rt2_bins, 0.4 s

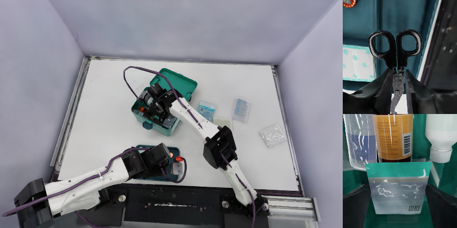R 379 72 57, 16 30 -94, 90 -44 1, 74. L 123 94 81, 3 -29 -96, -99 -11 0, 19. Camera 49 10 866, 39 2 -92, 5 -100 0

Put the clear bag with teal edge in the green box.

0 127 126 117 125 132 127 79 128 127 105 127 129 127 240
